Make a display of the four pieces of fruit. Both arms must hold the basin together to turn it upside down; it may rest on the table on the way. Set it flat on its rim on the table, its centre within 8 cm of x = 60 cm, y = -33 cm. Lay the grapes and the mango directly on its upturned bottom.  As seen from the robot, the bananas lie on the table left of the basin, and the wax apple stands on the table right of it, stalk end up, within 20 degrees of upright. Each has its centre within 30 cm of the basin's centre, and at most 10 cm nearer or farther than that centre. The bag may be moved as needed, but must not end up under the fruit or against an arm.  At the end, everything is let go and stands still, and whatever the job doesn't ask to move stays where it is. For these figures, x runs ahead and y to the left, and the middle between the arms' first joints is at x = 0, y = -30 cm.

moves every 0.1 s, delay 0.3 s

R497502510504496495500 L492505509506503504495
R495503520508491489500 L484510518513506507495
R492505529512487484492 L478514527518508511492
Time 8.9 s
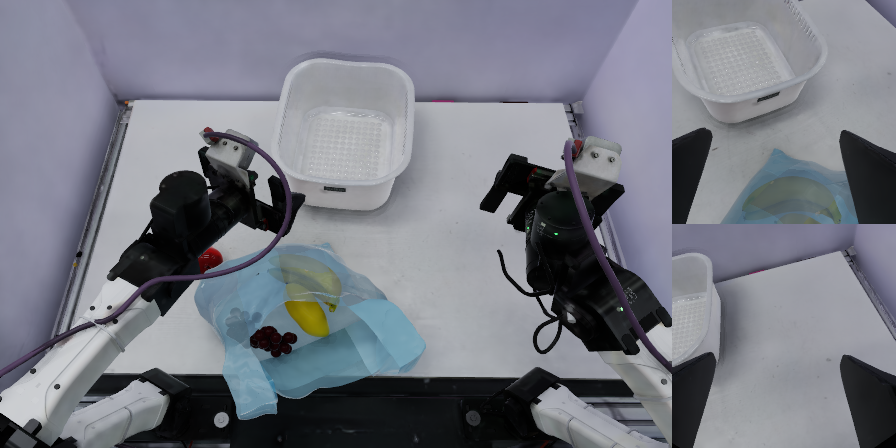C559 R569652360522518596596514475094 L474668372556519581583484446093

R488501534515483482492 L479514531523511512495
R483494536518480482490 L486506530526514513491
R481490536520479482495 L489501529529516513494
R480489536521478481492 L491497529531516513491
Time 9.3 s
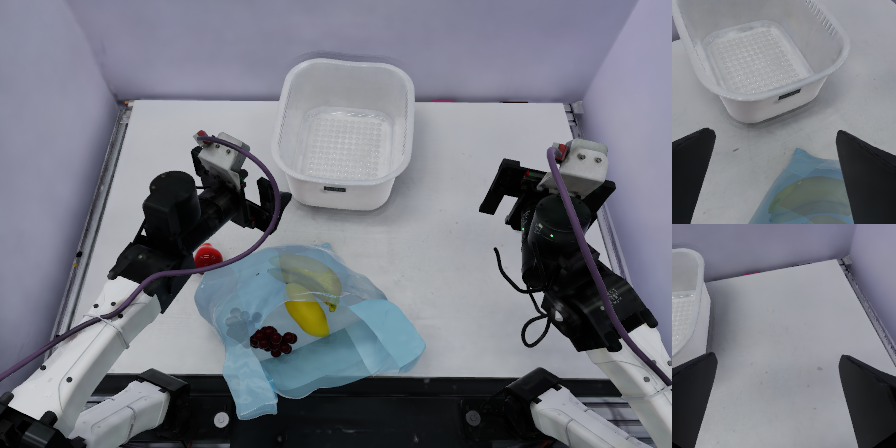C559 R570657365520515597598504479090 L468674377556518581583492445087

R479491536521478480495 L491497529532516513495
R479493536521478480493 L491499529532516513492
R478493534522477480495 L492499528532515514495
R478491532523477480492 L493498527532515514491
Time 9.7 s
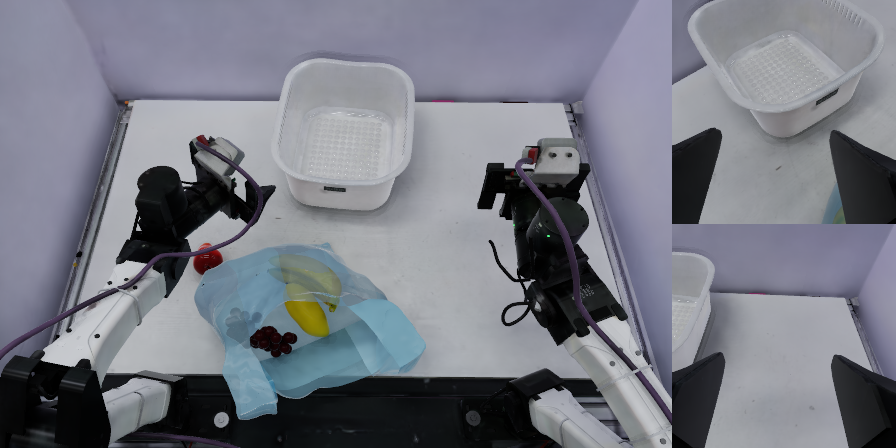C559 R568661375506502600599489494080 L462680387562511577576512437077

R478490530524477480495 L494498526532514514494
R478490528525477480493 L494496528532514514491
R479491525525477480500 L494493530533514514495
R480491523526477480493 L495489532534513515491
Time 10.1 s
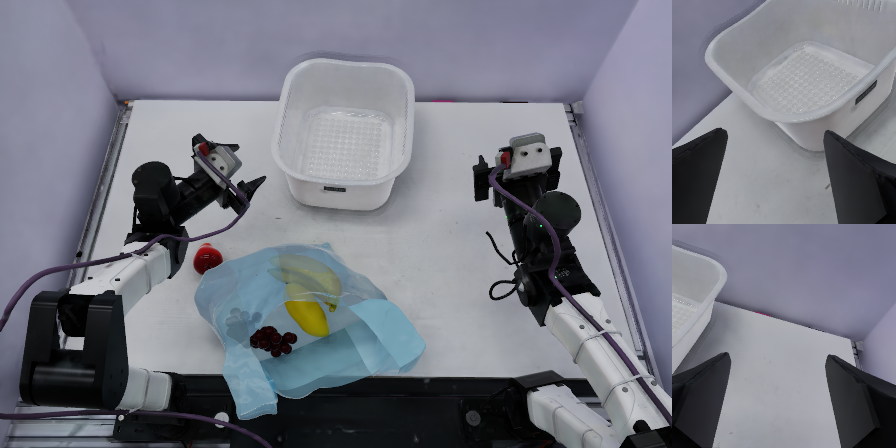C559 R565667387489493599595471509071 L458686397571503570566534433068

R480492522526478479495 L496491531534513515494
R480494521526478479492 L497495530532512515491
R479495520526478479495 L497499531531512514495
R481491521527478479493 L498503531530512514492
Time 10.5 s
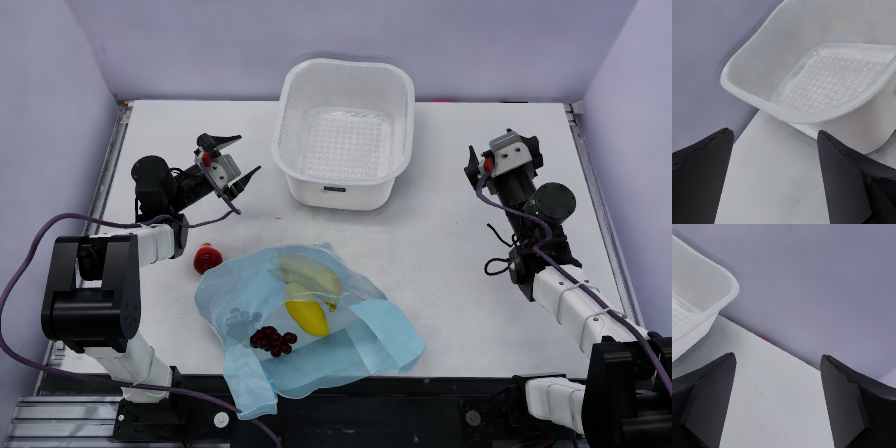C559 R562672398469485594586454521064 L457691407579496561552556436059

R481488521528479479500 L498504531529511514495
R482490521528479479493 L500506531528511514492
R482496520526480479495 L500507531527511514495
R483503520525480478493 L501510532526510514500
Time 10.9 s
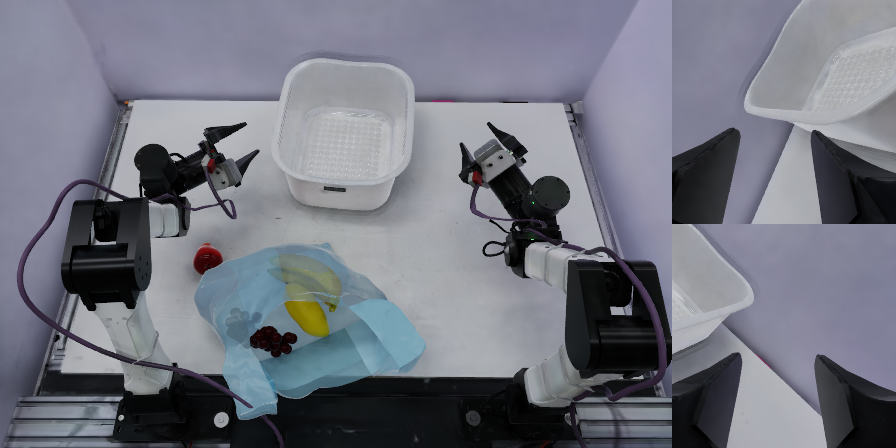C559 R559680408449482584572437529055 L456694418587492549537576447050

R485508520523481478500 L501514532525510514500
R485512520522481478500 L503517533523510514500
R486516521521481478500 L505520534521510514500
R486520521520481479500 L507523535520509514500
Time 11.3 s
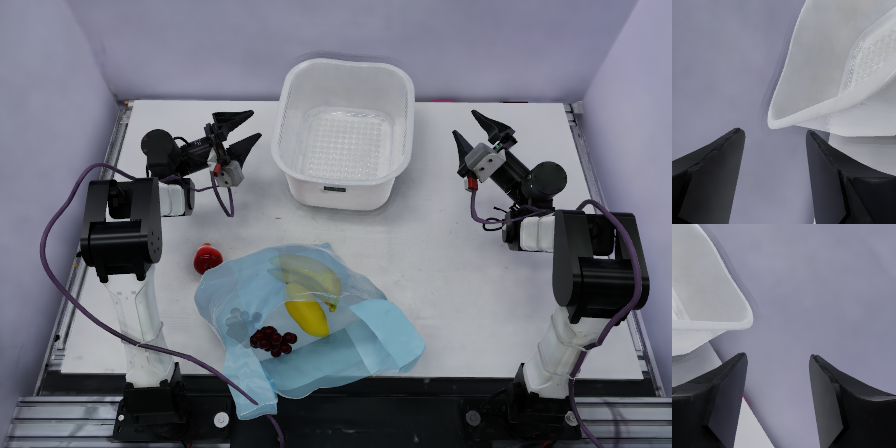C559 R555684417431478569553420528047 L458696428592492537522592467044

R487525522519481479500 L510526534519509514500
R488528520516483480500 L508523523511507510500
R490528518513485482500 L506521511504505506500
R492527514509487485500 L505517500498504502500
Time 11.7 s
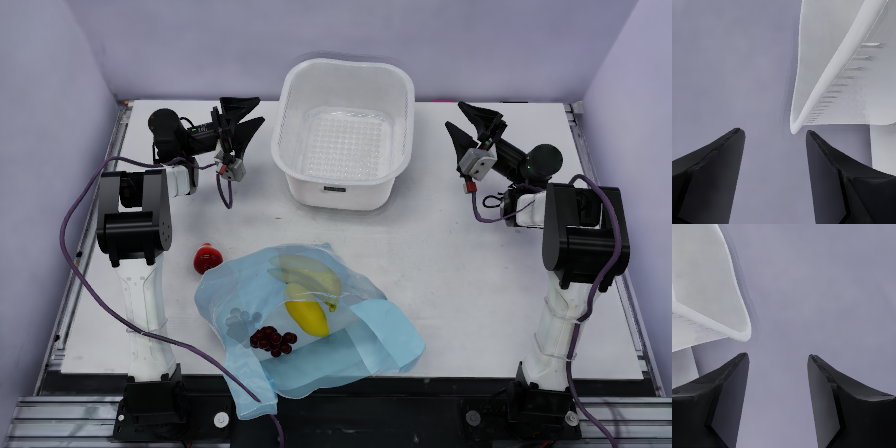C559 R552689426417482552532407519046 L459699440596496527507599491044

R494521508505491490500 L505512498497503501500
R496521507503492491500 L504510499497502500500
R497521506502493493500 L504508500497501500500
R497519509502494493500 L504507500497501500500
